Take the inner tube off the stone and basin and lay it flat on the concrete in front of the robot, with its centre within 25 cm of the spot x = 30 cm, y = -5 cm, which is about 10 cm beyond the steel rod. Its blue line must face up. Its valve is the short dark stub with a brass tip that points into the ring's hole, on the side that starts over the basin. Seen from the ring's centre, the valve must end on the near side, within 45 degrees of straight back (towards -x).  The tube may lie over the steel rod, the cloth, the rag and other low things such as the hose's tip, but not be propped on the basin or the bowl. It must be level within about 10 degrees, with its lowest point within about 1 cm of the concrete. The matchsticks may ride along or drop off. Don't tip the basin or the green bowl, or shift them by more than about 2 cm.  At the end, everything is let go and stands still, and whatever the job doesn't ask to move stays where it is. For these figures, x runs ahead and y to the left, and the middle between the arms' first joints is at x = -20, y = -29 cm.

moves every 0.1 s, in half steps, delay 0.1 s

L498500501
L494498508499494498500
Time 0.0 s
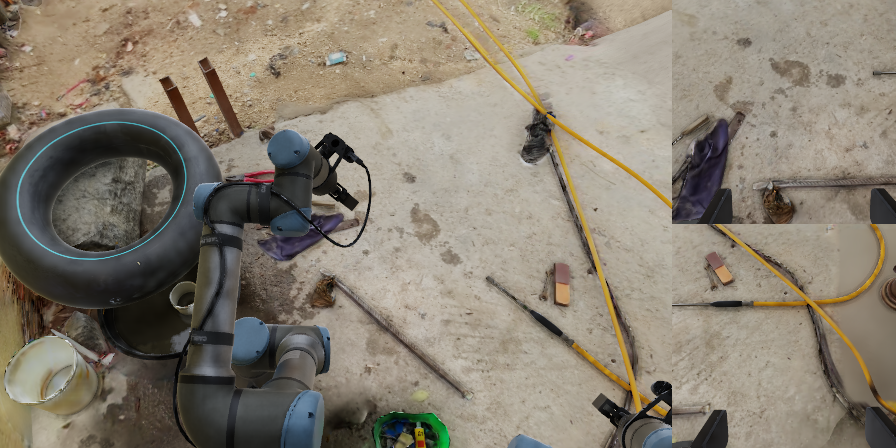C556 R638745303536587533569499428088 L506746437536588532569499428088

L487494519495486497500
L479490531493478495500
L472488542489472493500
L464486551489464493500
L455482559487458490500
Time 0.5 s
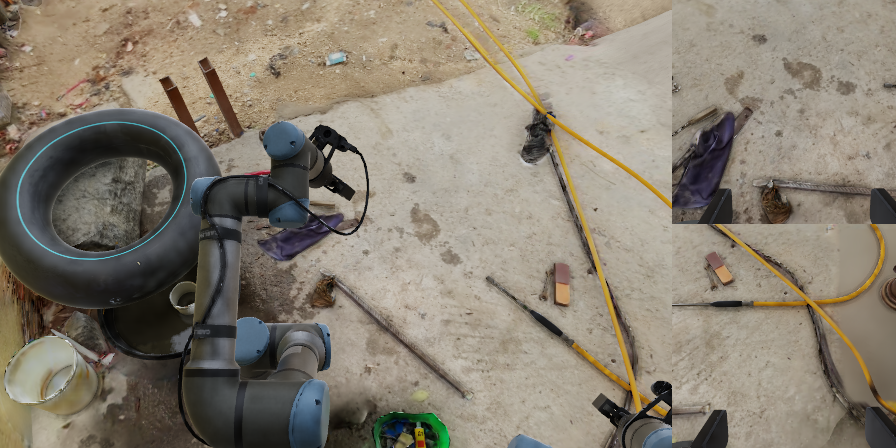C556 R638745303536587533569499428088 L501744443534588533580492441088

L446482566485452489500
L437480571486446486500
L428480576483440486500
L417480578484436484500
L406480581480432483500
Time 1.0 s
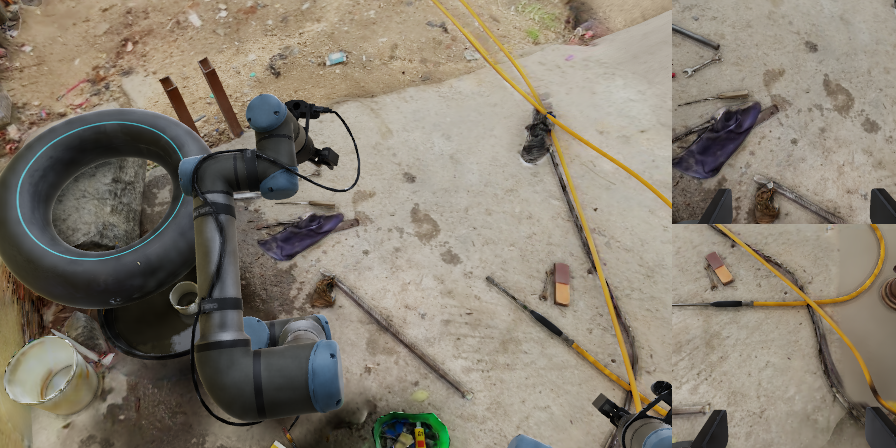C556 R638745303536587533569499428088 L486739459528589536596478481088

L396482582482428481500
L385480584480426480500
L372484578482422479500
L363484576482420479500
L355488570482416479500
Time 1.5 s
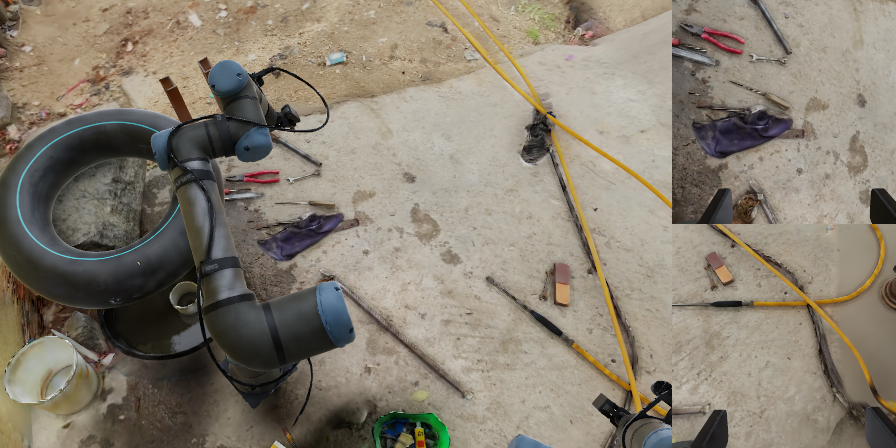C556 R638745303536587533569499428088 L463736475521591537587465535088

L347490563484416477500
L338492555482414476500
L330494546484414474500
L325496537484412474500
L322502524487412475500
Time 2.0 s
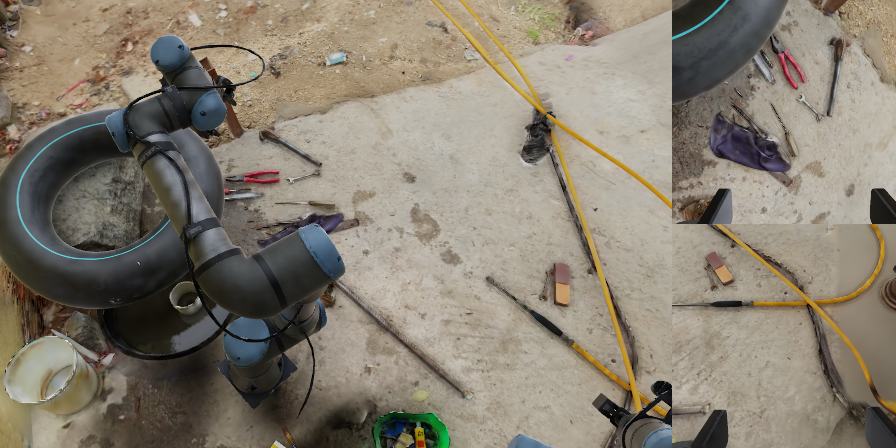C556 R638745303536587533569499428088 L423733489513593536531462587088

L323504516488414476500
L321506504488416476500
L322508496488416476500
L322510484488418476500
L330512475491420476500
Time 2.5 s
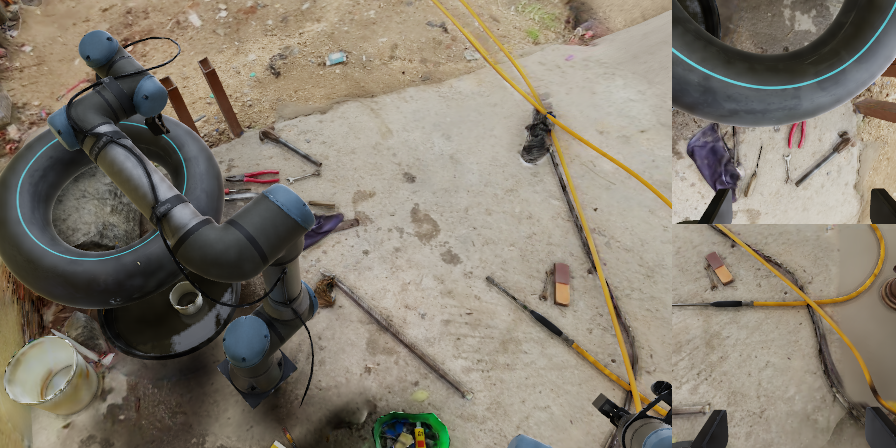C556 R638745303536587533569499428088 L383734490507594533462472588088

L335514466492424478500
L343516459493428480500
L353518456493432480500
L364518453495436481500
L375518448495440481500
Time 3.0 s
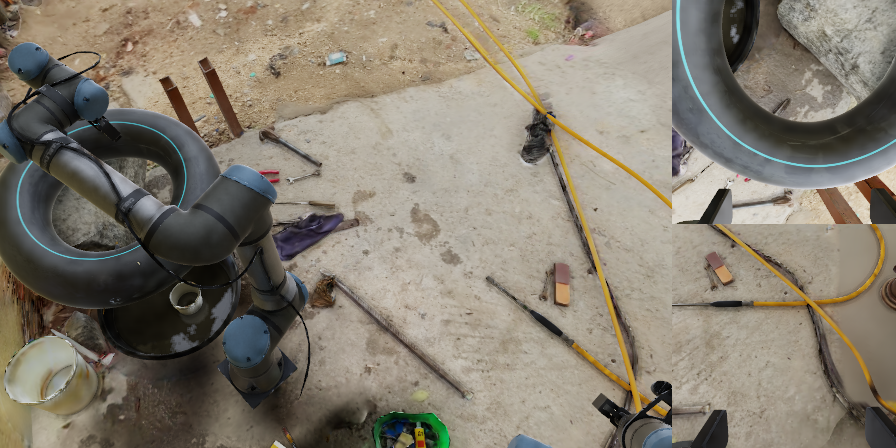C556 R638745303536587533569499428088 L352737482504595531420485558088

L387516449494446484500
L401516450496452485500
L413516455495458488500
L428514458497464490500
L443510467498472491500
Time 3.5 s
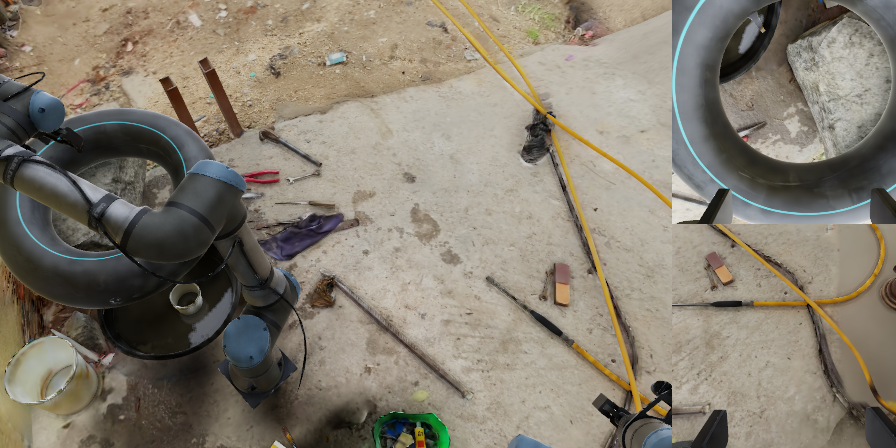C556 R638745303536587533569499428088 L327741470503596529402497520088

L458508475500480494500
L473506486500488497500
L486504493499494498500
L495504497
L496502498
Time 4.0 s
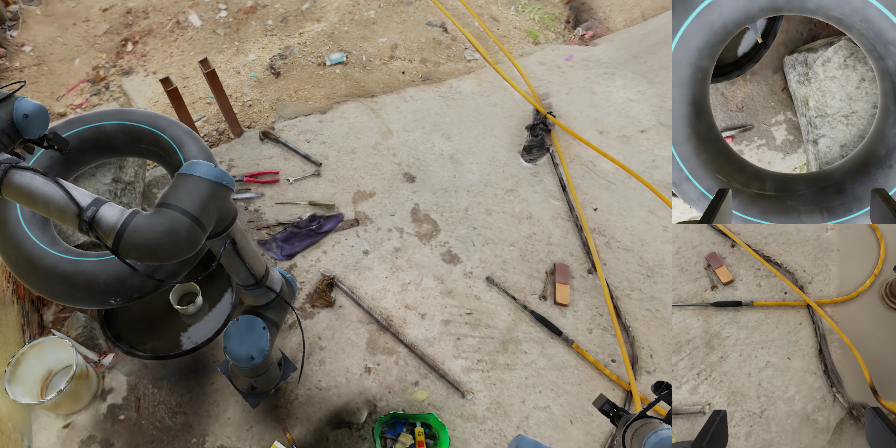C556 R638745303536587533569499428088 L322741466503596529401500511088

L497504500
L497504500
hold
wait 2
L496510508502502499500
L487538534504504499500
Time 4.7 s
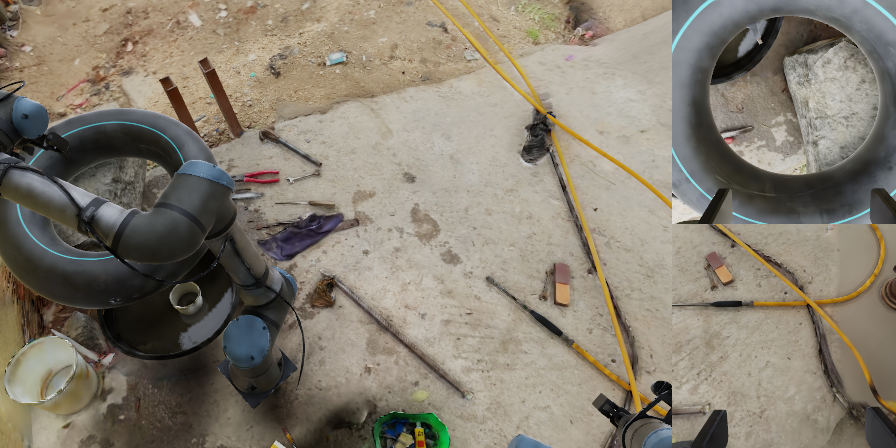C556 R638745303536587533569499428088 L321742466503596529401500511088

L478580570509510498500
L473624608512516498500
L478662636515522496500
L493696657516524494500
L516724669518526493500
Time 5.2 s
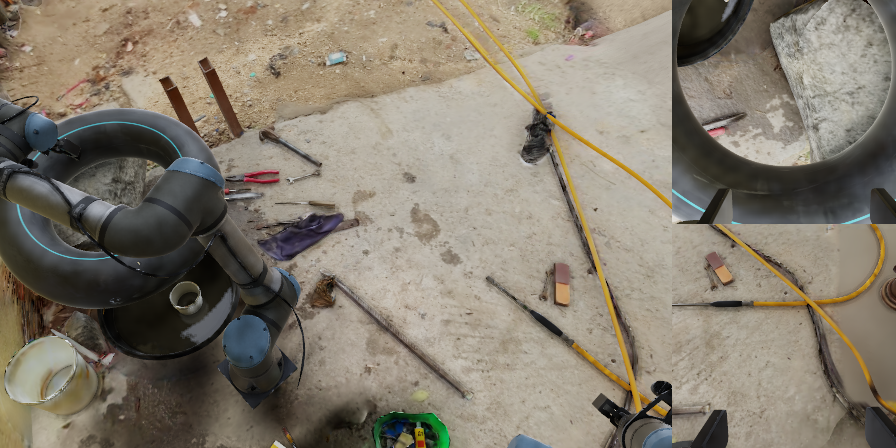C556 R638745303536587533569499428088 L316771490510593537403501523088

L543740670520528493500
L571748662520530493500
L597746646519528492500
L618736628519528492500
L629716604518526493500
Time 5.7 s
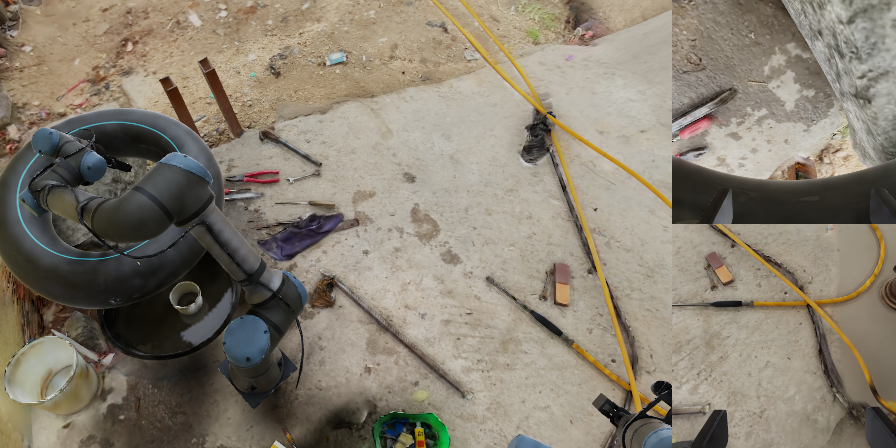C556 R638745303536587533569499428088 L332826525524585547410501543088

L631688581515524493500
L619652557512518493500
L596614537510514494500
L564570520507508496500
L531530508
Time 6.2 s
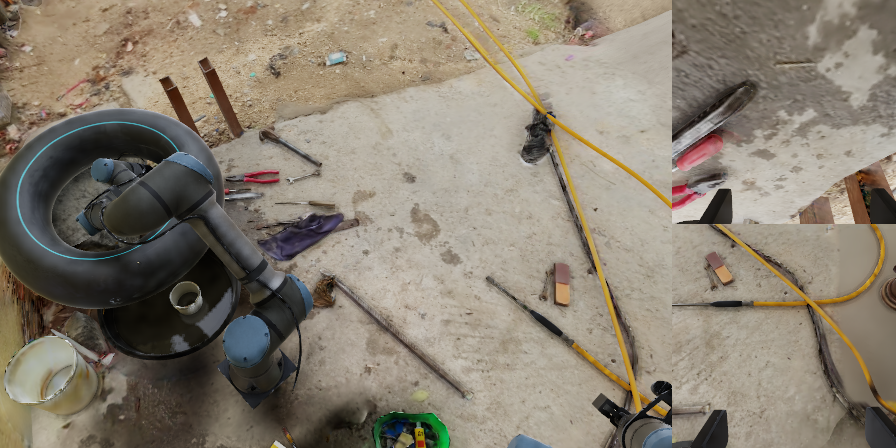C556 R638745303536587533569499428088 L354857537534579551416500555088

L510508502
L503500500
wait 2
L512488514502502499500
L520476527506502498500
L524454538510502494500
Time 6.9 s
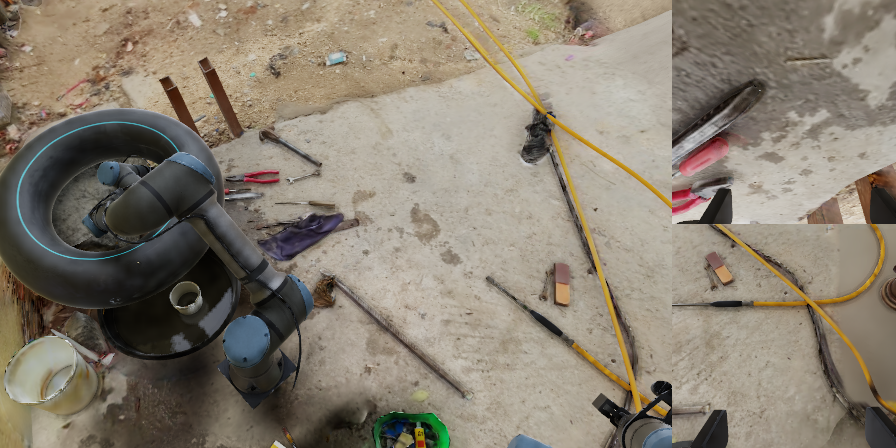C556 R638745303536587533569499428088 L358858540536578551417501556088

L518442537516500491500
L507416533517500489500
L498402528516498491500
L487384524516498491500
L482378523519496492500
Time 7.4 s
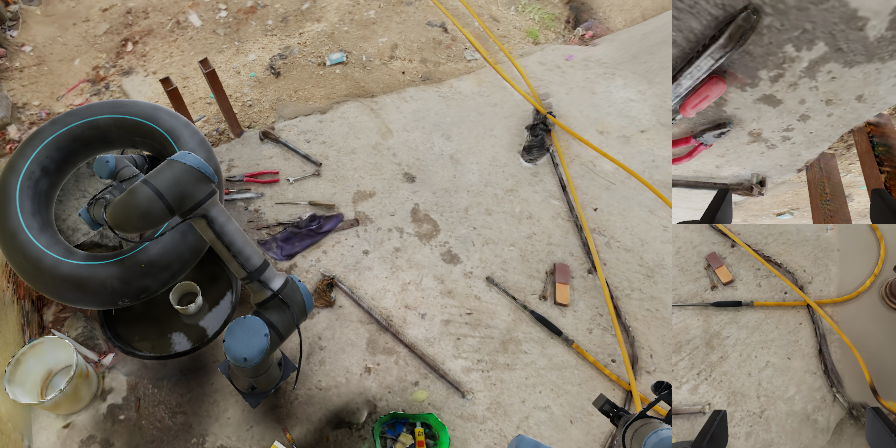C556 R638745303536587533569499428088 L360845546541570559417501556087

L474364525522494489500
L467360523524492488500
L457358520524492488500
L452360514524490488500
L449360511524488488500
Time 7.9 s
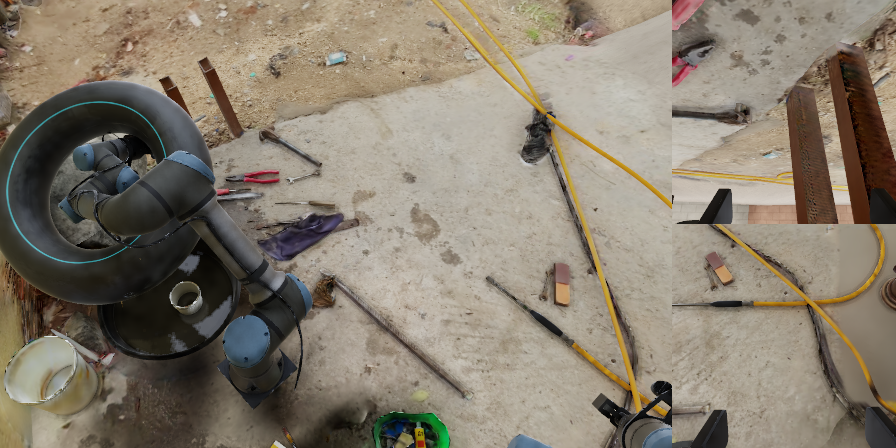C556 R638745303536587533569499428088 L354818550543555571414501552087

L451360513524488488500
L453358513525490489500
L452358511524490491500
L451358507525488492500
L451358507525488492500
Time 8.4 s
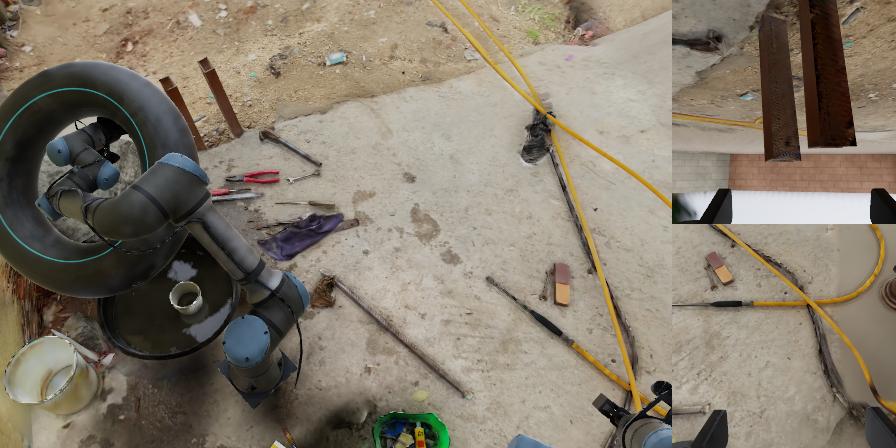C556 R638745303536587533569499428088 L341786553540535584410501543088

L454358507525488492500
L460362508522488492500
L474366509518490493500
L486364509515492496500
L503372510510494497500
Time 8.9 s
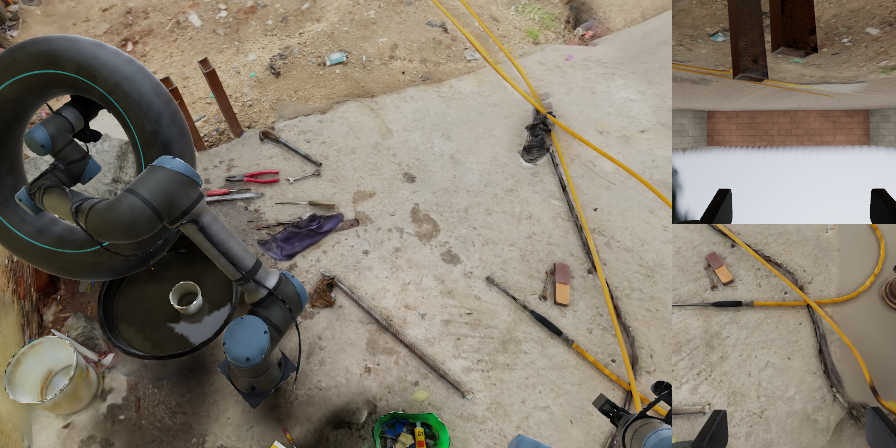C556 R638745303536587533569499428088 L333755555534519592406500535087

L513380510509494498500
L523398509504496499500
L527400504506498500500
L527414501
L524426501
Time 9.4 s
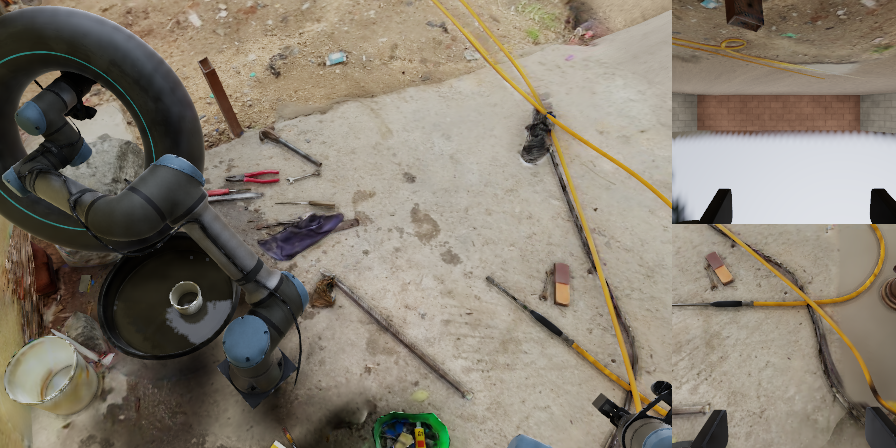C556 R638745303536587533569499428088 L336735556531515594405501532087

L523440499
L523446499
L522452498
L523452499
L524454498504500502500
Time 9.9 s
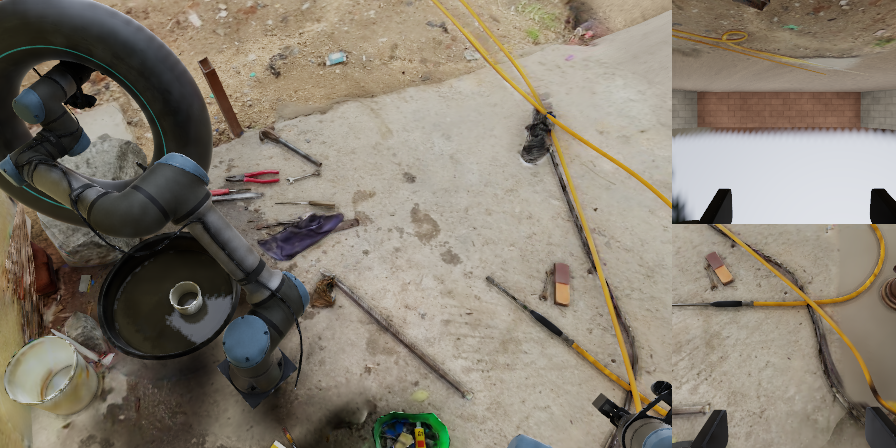C556 R638745303536587533569499428088 L340726557531515594405501532087

L526454497
L527456495
L529456497
L529458497
L529460497
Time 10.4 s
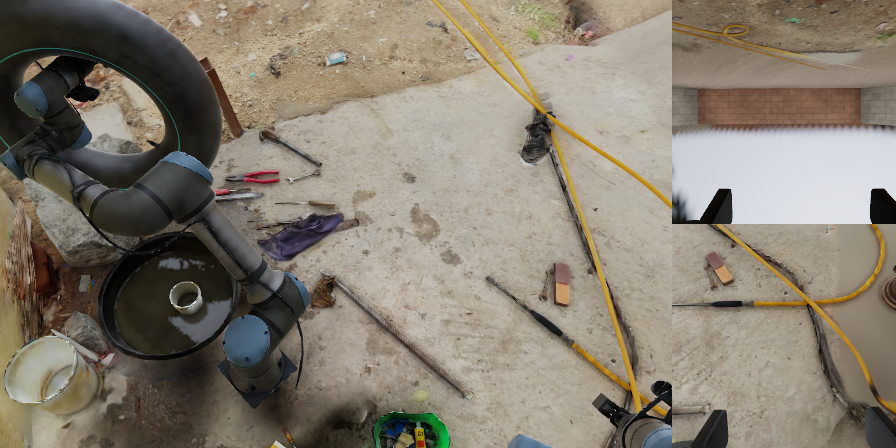C556 R638745303536587533569499428088 L344719556531513594405500532087

L530460496
L530460496
L532460494
L532462494503502500500
L533462496
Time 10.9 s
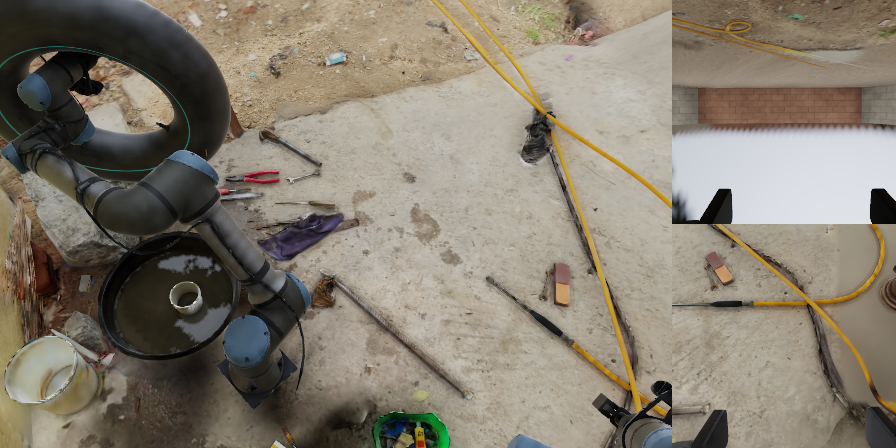C556 R638745303536587533569499428088 L350713556531513594405501532087

L532462494
L533462493
L533462493
L525472495
L515480496
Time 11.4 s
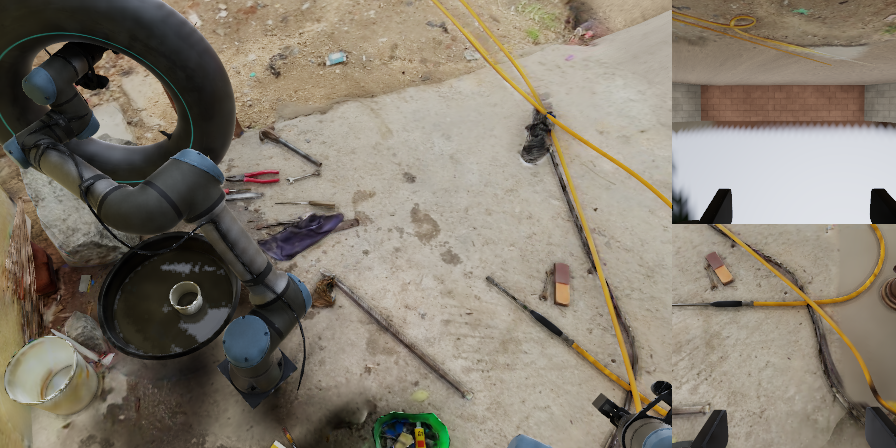C556 R638745303536587533569499428088 L356708555532512594405501532087

L506488498
L506486498
L506486498
L506488498
L506490498
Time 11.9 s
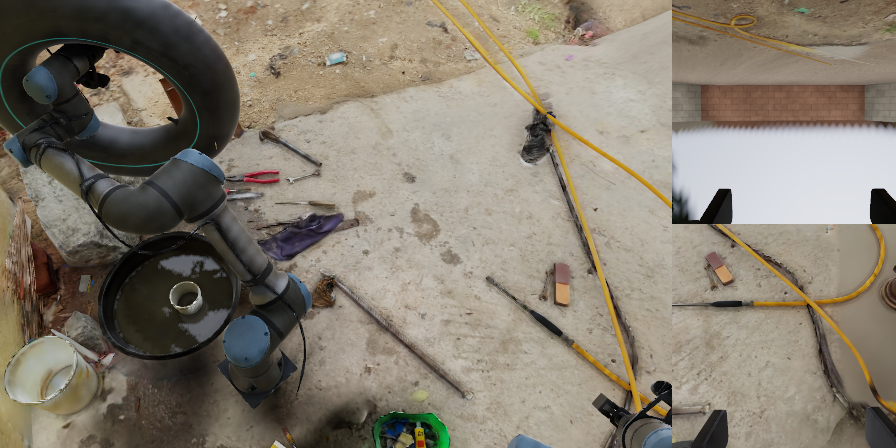C556 R638745303536587533569499428088 L356707555532512594405501532087

L504492499
L502496499
hold
hold
L512500495500502500500
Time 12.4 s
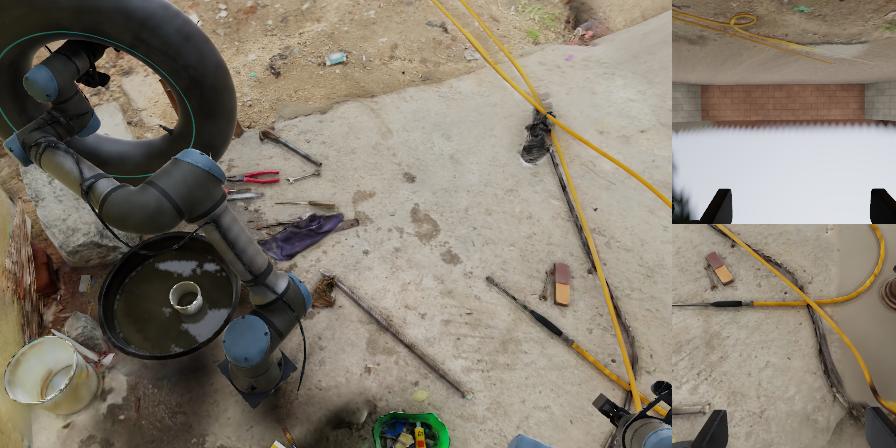C556 R638745303536587533569499428088 L356706555532512594405500532087

L522500492
L532500489500504500500
L534500490
L534502490
L532502489502502499500
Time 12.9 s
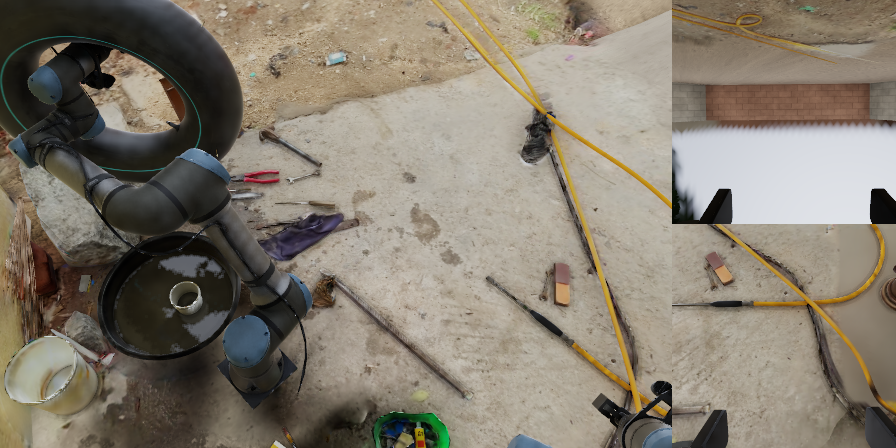C556 R638745303536587533569499428088 L362706553534512593406500534087

L531502490
L529502491502504499500
L531502490
L531502490
L532502489500502500500
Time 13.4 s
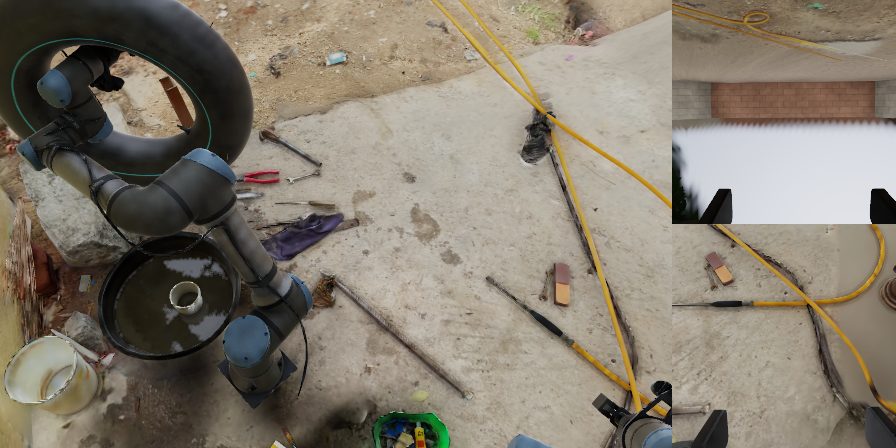C556 R638745303536587533569499428088 L369706551536511593407500536087

L531504490
L531504490502504499500
L534504490
L534502490
L529504491500502500500
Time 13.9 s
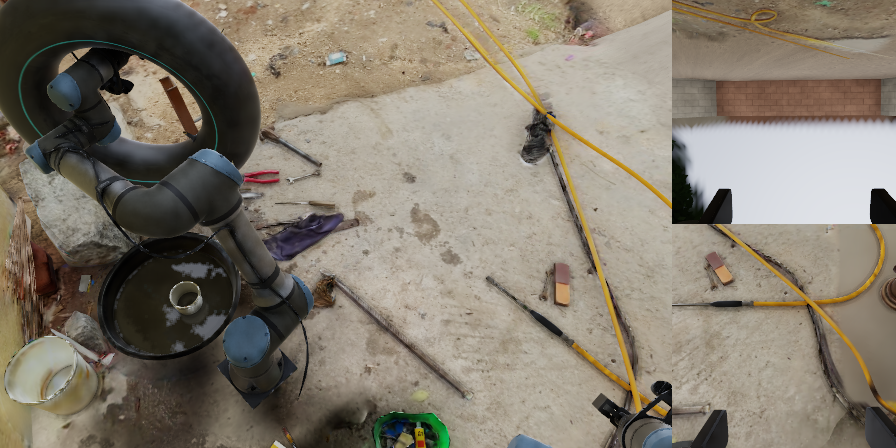C556 R638745303536587533569499428088 L377707548538510592407500538087

L528502490
L528504490500504500500
L532504489
L532504491502504499500
L534506490
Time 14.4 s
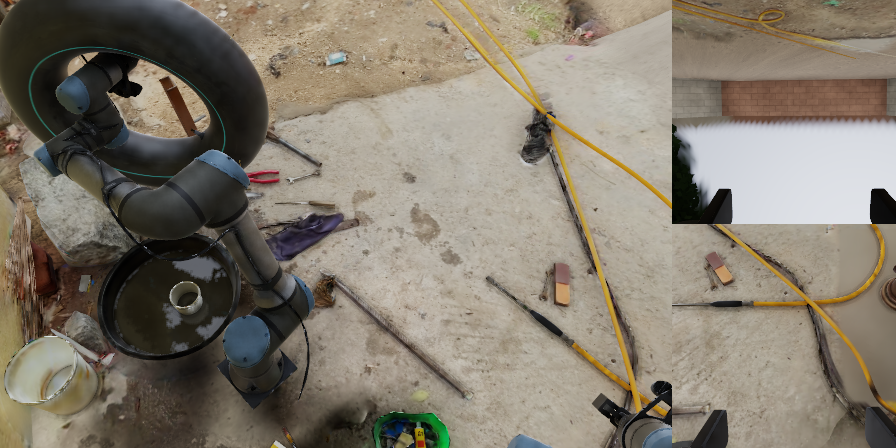C556 R638745303536587533569499428088 L383707546539510591408500540087

L531504490
L532506489500502500500
L528504490
L529506491502504499500
L529506491
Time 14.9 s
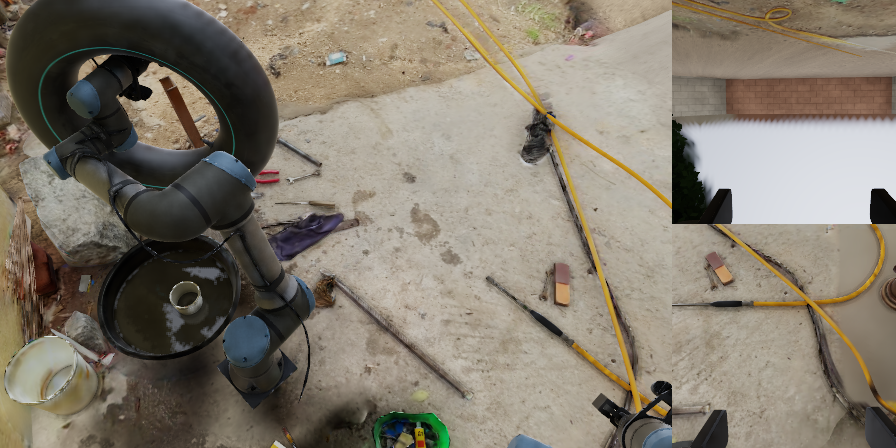C556 R638745303536587533569499428088 L390708543541509591409500541087

L531506490
L531510490500502500500
L531506490
L531508490502504499500
L531506490
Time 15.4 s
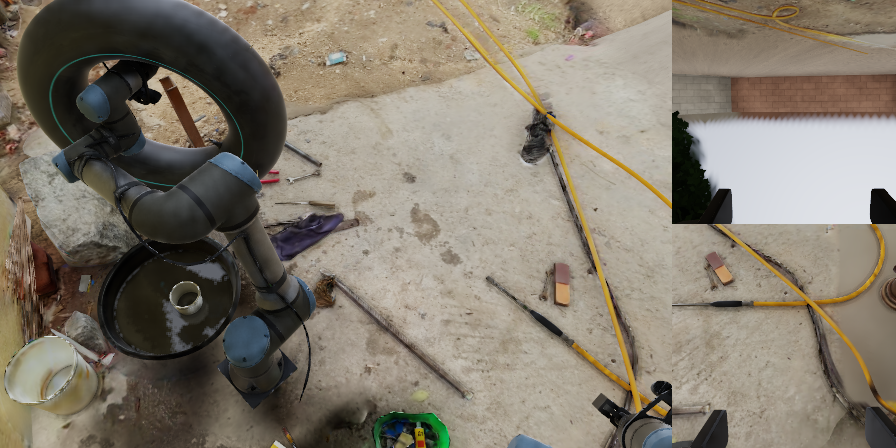C556 R638745303536587533569499428088 L397709541543508590410500543087

L529508491
L529508491
L529508491502502499500
L531508490
L531510490502504499500
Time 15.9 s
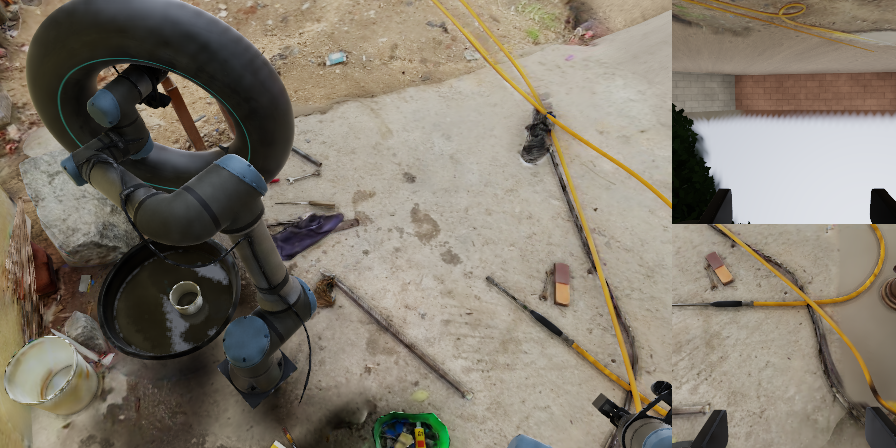C556 R638745303536587533569499428088 L404710539544507589410500544087

L529512491
L531508490
L531508490500502500500
L526508491
L526510491502504499500
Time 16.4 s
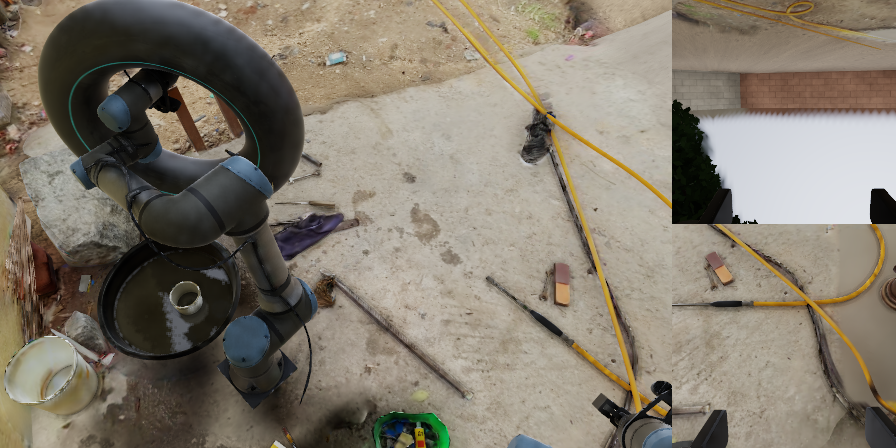C556 R638745303536587533569499428088 L410712537546506589411500546087

L529510491
L531510490
L529514491
L531510490502502499500
L531510490
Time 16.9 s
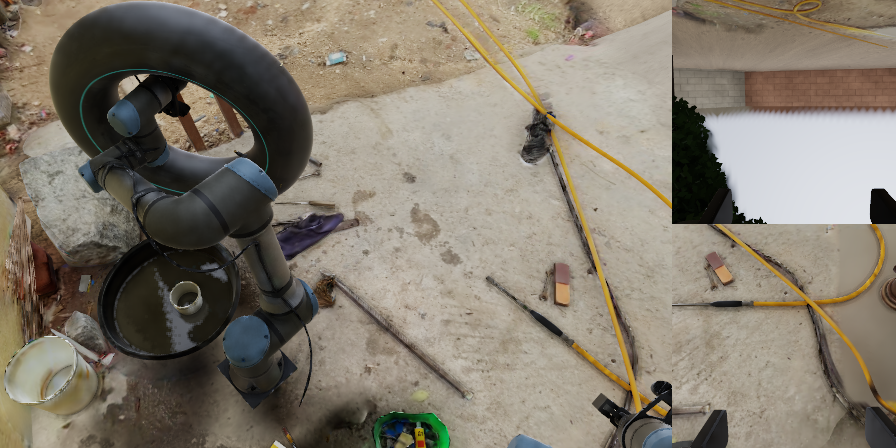C556 R638745303536587533569499428088 L417714534547505588412500547087

L531510490502504499500
L525514492
L526510491
L528510490500502500500
L531510490
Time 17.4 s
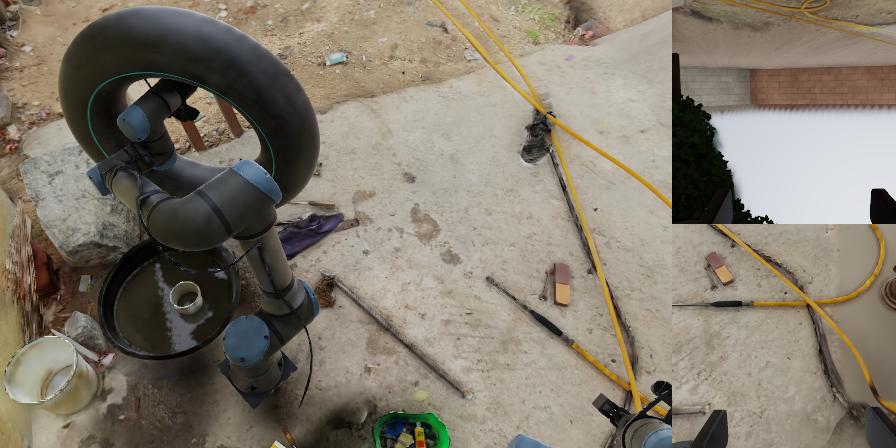C556 R638745303536587533569499428088 L424715532549504587413500549087

L529510491502504499500
L531510490
L531512490
L529518491
L526510491502502499500
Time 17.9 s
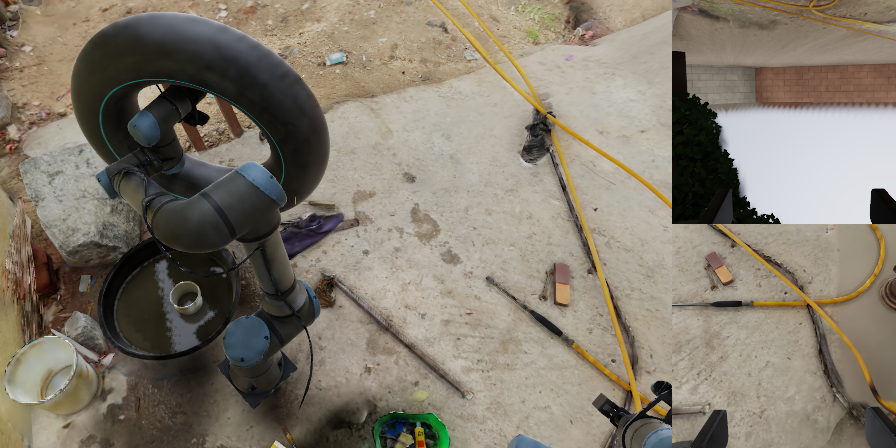C556 R638745303536587533569499428088 L431717529551503586414500551087

L526510491
L526510491
L528516492499502498500
L529510491
L531510490502504499500
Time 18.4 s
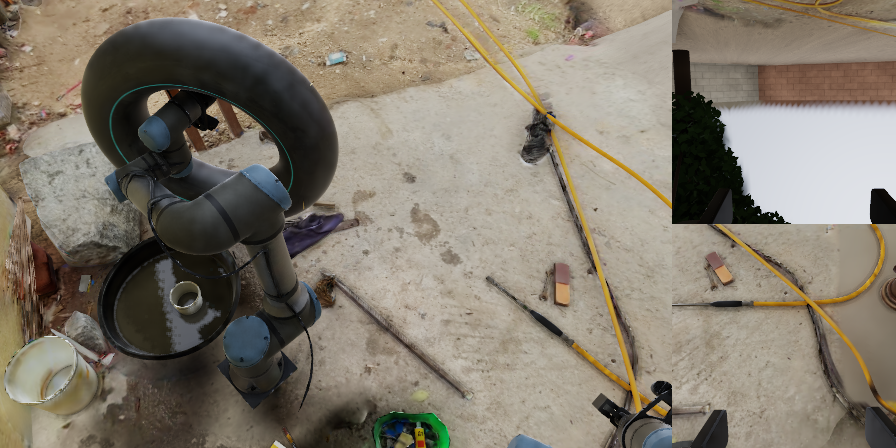C556 R638745303536587533569499428088 L437719527552502585415500552087

L531510490
L531512490
L525514492499502498500
L526510491
L526510491502504499500
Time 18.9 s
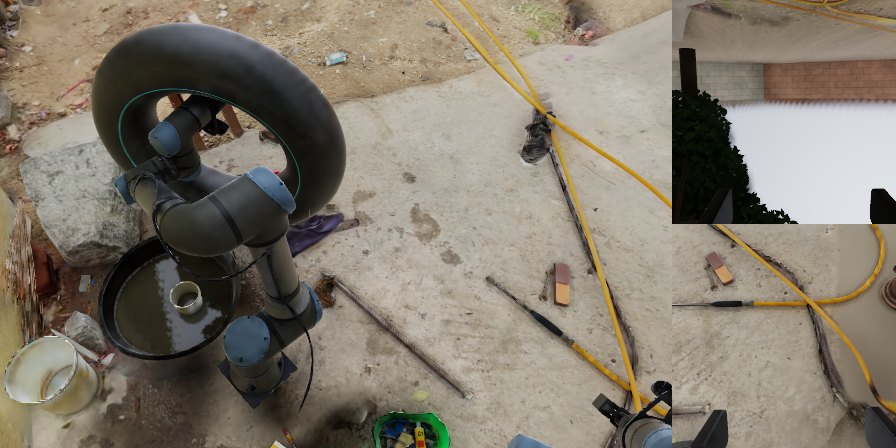C556 R638745303536587533569499428088 L443721525554501584416500554088

L531510490
L529512491
L528516492499502498500
L531512490
L531510490
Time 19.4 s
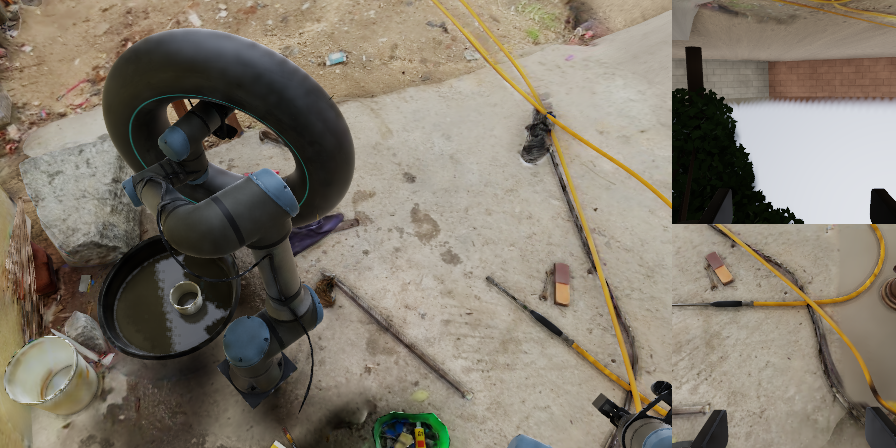C556 R638745303536587533569499428088 L450723522555500583417499555088

L528510490499502498500
L526510491
L526510491502504499500
L531510490
L529512491
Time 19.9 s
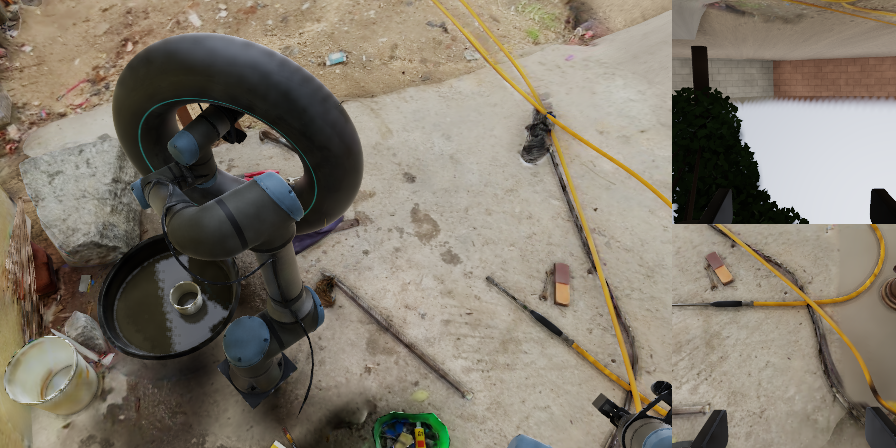C556 R638745303536587533569499428088 L456724520557500582418499557088

L528516492499502498500
L528512490
L529512488500502497500
L528512490
L526510491500502497500
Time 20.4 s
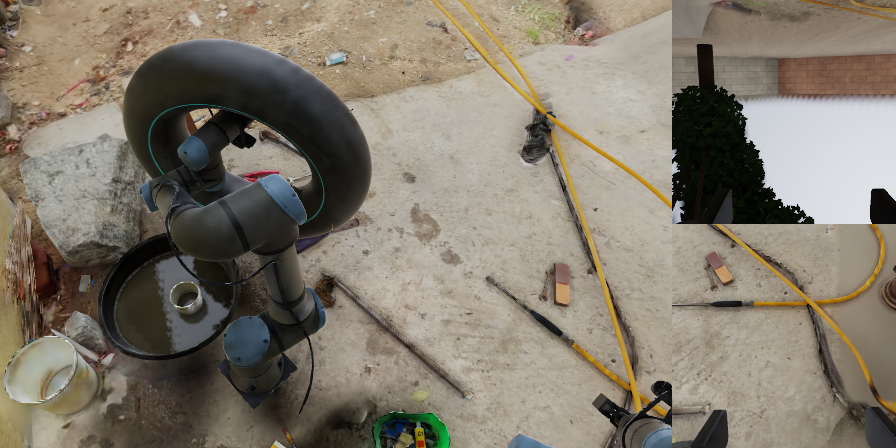C556 R638745303536587533569499428088 L463727518558499581419500558088

L525512492
L529512491502504499500
L529512491
L531512490
L528516492
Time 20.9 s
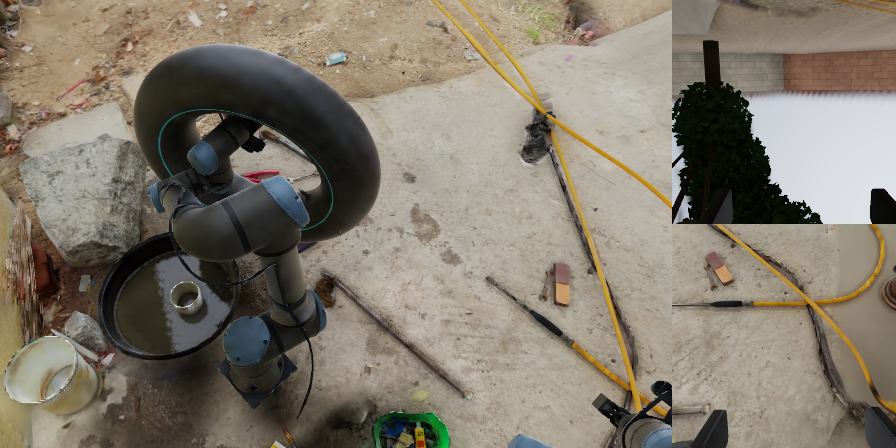C556 R638745303536587533569499428088 L470729515560497580420500560088

L531512490500502500500
L526510491
L526512491502504499500
L526512491
L529514491
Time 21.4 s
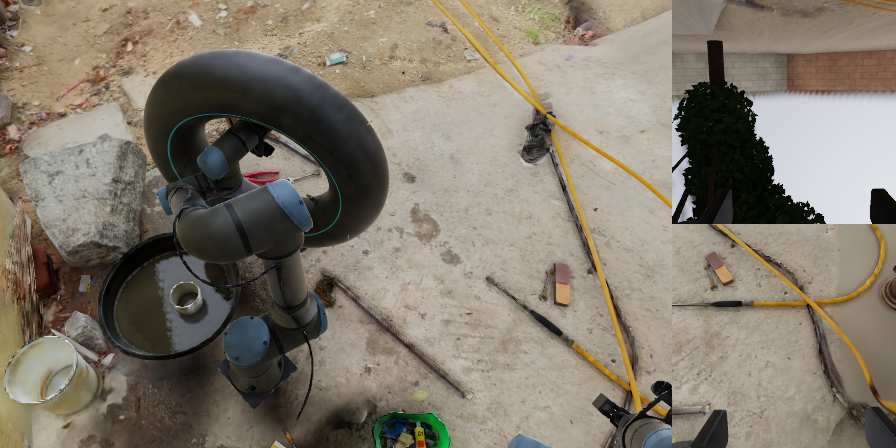C556 R638745303536587533569499428088 L476730513561497579421499561088

L528518492
L528514490500502500500
L529512488
L529512488502504499500
L526512491
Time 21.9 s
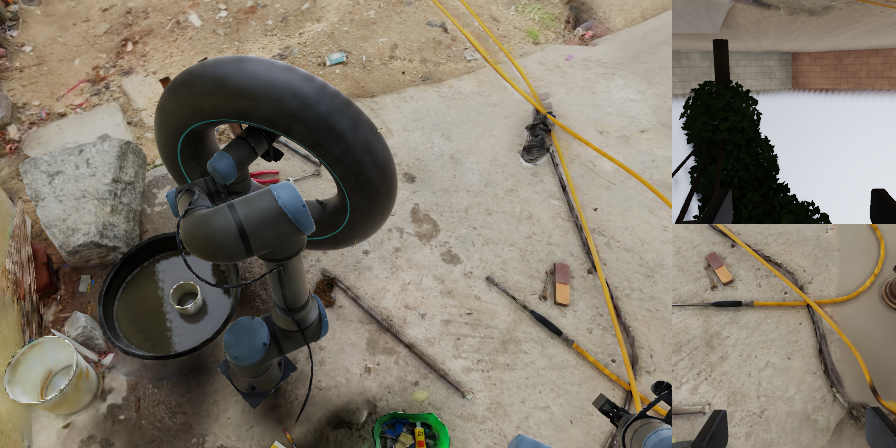C556 R638745303536587533569499428088 L483733510562496578422499562088

L525512492
L526516494
L528516492499502498500
L529514491
L529514491500504497500
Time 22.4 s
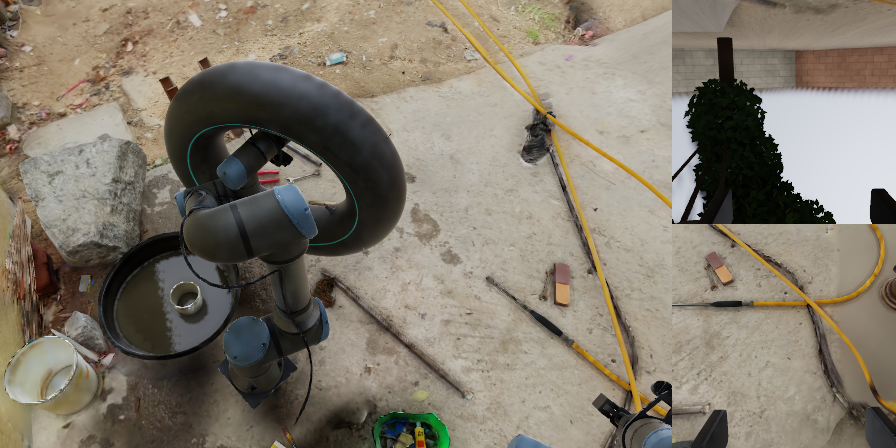C556 R638745303536587533569499428088 L489734508564495577423499564088

L529518491
L528518492
L526518494500502500500
L525514492
L525516492
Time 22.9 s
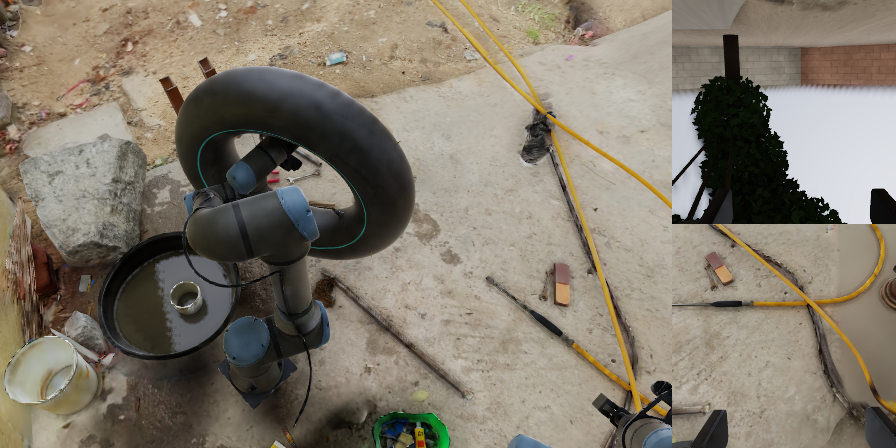C556 R638745303536587533569499428088 L495737505565494576424499565088

L528518492499502498500
L529516491
L529518491
L528518492499502498500
L528518492
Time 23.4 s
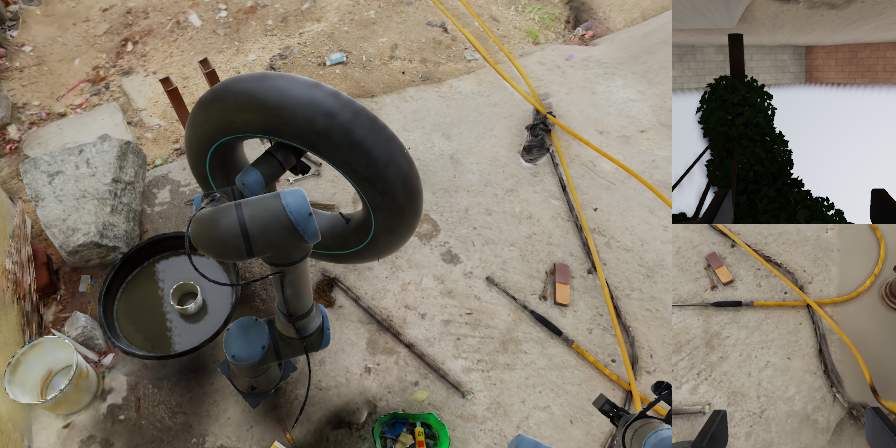C556 R638745303536587533569499428088 L502739503566493575425499566088

L525518495
L526518494499502498500
L526518494
L528520492499504498500
L528520492
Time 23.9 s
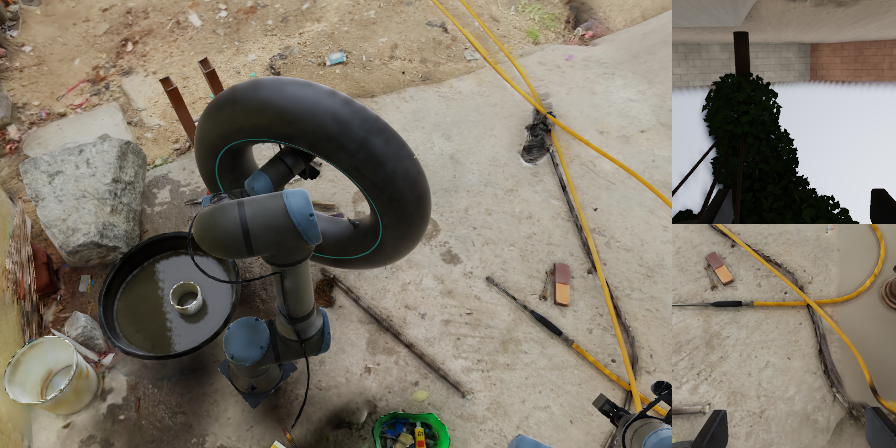C556 R638745303536587533569499428088 L509741500568492573427499568088

L528520492
L529520491499502498500
L528520492
L526518494
L522518495499502498500
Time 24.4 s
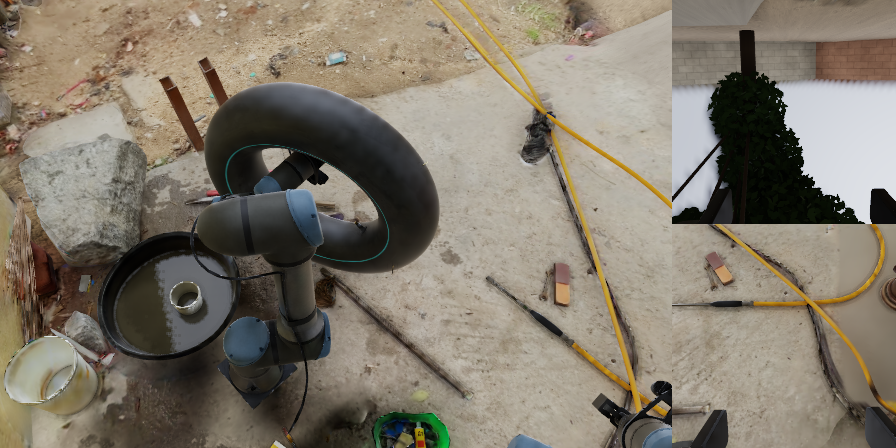C556 R638745303536587533569499428088 L515744498569491572428500569088

L520516496
L517516496
L517514496
L516516497500500500500
L516516497
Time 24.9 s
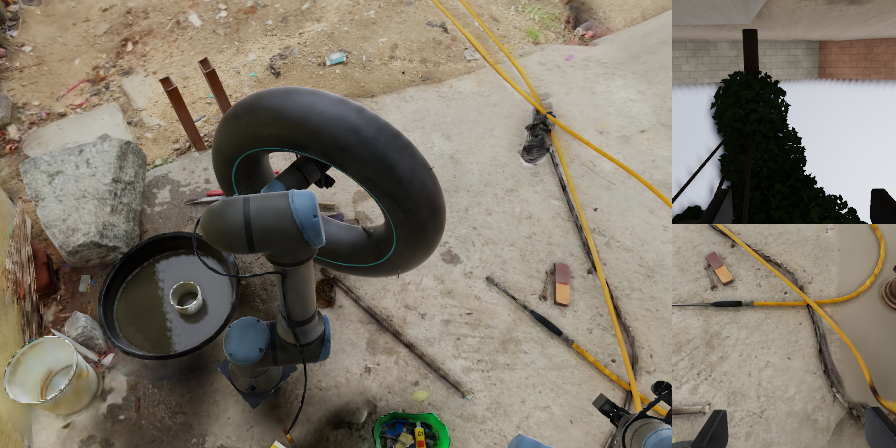C556 R638745303536587533569499428088 L519746496570491571428499570088

L513514497
L512512498499502498500
L510512499
L508512501
L508512501
